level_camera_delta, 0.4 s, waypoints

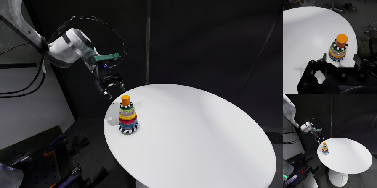R -122 246 450, 58 71 -40, -57 1 -82, 88. Camera 428, -1 48 88, 100 2 0

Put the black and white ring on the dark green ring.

R474480506499503500501
